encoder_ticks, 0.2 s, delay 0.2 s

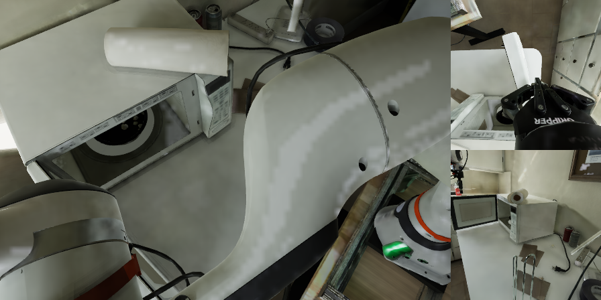R joints 27 35 34 -73 -21 102 76, 453 550 335, 1 -1 -100, 28 96 0, 0. Camera 277 420 864, 28 -35 -89, -79 -61 0
2360,2442,2431,1216,1813,3209,2918,0

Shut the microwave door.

2321,2384,2431,1066,1822,3307,2970,0
